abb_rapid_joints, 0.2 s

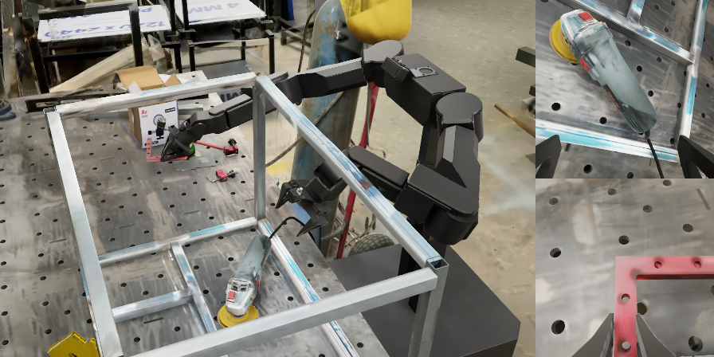R joints -69 26 69 -44 -72 -28 37, 730 -325 73, 71 -15 -68, -21 -98 0, 16. L joints 75 -53 -63 105 104 67 -47, 529 293 217, 60 -15 -78, 28 -88 39, 89. Camera 996 1425 1175, -28 -78 -56, -94 34 0
T_ROB_R: MoveAbsJ [-68.5,26.1,68.8,-44.3,-71.7,-27.5,36.6], vmax, fine, tool0;
T_ROB_R: g_MoveTo 15.8;
T_ROB_L: MoveAbsJ [74.8,-53.5,-62.7,105.1,104.3,66.6,-46.8], vmax, fine, tool0;
T_ROB_L: g_MoveTo 88.9;

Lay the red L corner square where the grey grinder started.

T_ROB_R: MoveAbsJ [-66.7,26.2,69.3,-53.0,-71.1,-33.7,38.0], vmax, fine, tool0;
T_ROB_R: g_MoveTo 0.0;
T_ROB_L: g_MoveTo 89.8;
